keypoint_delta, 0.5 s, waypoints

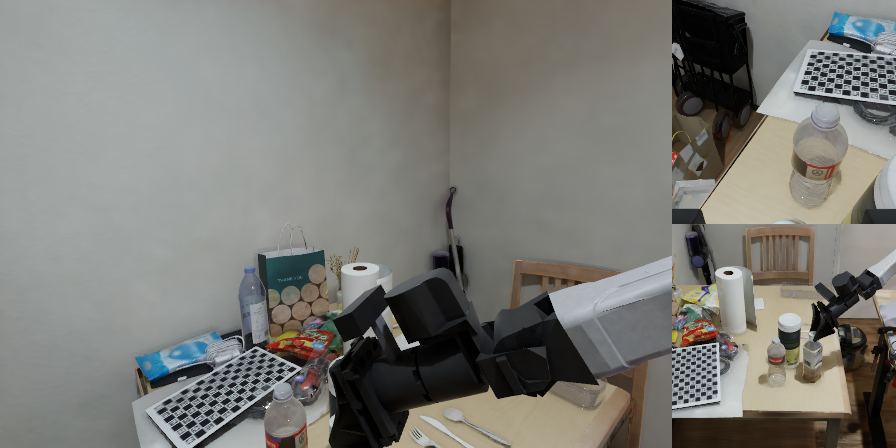R -4 314 363, -78 48 39, 45 0 89, 28. Camera 518, -1 14 99, 100 4 0

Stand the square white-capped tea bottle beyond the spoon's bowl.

R544435488525507546505507494
